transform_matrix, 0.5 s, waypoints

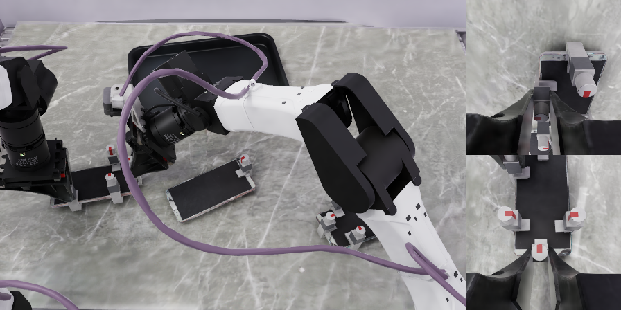R 313 183 51, -22 84 -49, 97 19 -11, 16. L 257 294 59, -13 14 -98, 98 19 -10, 17. Camera -116 2 711, 57 0 -82, 0 -100 0
right matrix: -0.001 0.975 -0.222 0.313 0.504 0.192 0.842 0.183 0.863 -0.112 -0.492 0.051; gripper: 0.016
left matrix: -0.175 0.976 -0.132 0.257 0.972 0.192 0.136 0.294 0.158 -0.105 -0.982 0.059; gripper: 0.017

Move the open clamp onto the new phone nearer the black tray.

right matrix: -0.080 0.983 -0.166 0.318 0.480 0.184 0.858 0.185 0.874 -0.011 -0.487 0.048; gripper: 0.000
left matrix: -0.196 0.979 -0.054 0.269 0.968 0.202 0.148 0.297 0.156 -0.024 -0.988 0.052; gripper: 0.000
